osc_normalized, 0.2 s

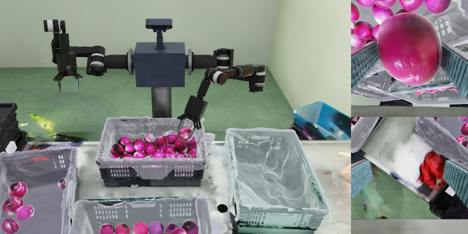R 343 -496 470, 27 -2 -96, 62 -76 19, 84. L 528 146 311, 32 -36 -87, 59 80 -11, 72. Base. Camera 1845 97 1321, -83 0 -56, 0 100 0

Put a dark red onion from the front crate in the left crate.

[0.028, 0.041, -0.022, 0.007, -0.007, -0.009, -1.00, -0.039, 0.348, 0.031, 0.033, 0.039, -0.001, -0.44, 0.000, 0.000, 0.000]
